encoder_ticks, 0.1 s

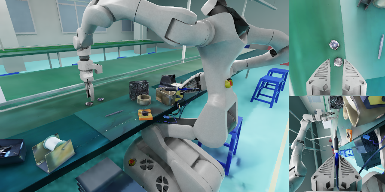R joints -154 -33 24 -152 112 -52 8, 94 42 160, 28 95 -16, -24 -9 -97, 14. L joints -45 32 149 -68 -43 3 -61, 593 314 47, 1 0 -100, -99 16 -1, 55. Camera -287 745 462, 62 -67 -40, -73 -69 1
301,1674,2318,318,3325,1453,2136,14,1536,2415,3747,1279,1555,2082,1355,55

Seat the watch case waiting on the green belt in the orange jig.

301,1674,2318,318,3325,1453,2136,0,1532,2407,3775,1288,1553,2038,1360,56
